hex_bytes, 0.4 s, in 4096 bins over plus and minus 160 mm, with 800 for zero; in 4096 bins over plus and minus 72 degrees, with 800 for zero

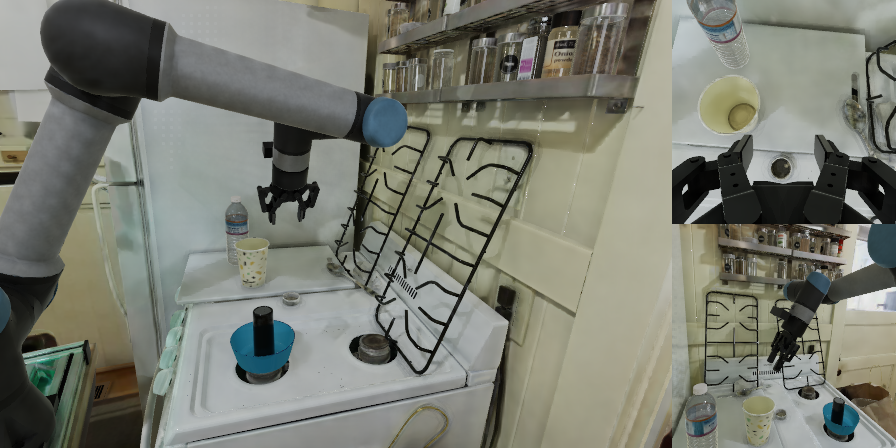R -104 244 793, -11 89 43, 94 -5 34, 55. Camera 478, 1 31 95, 100 -5 0

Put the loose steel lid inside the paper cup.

424808AAB8679327AE5B7
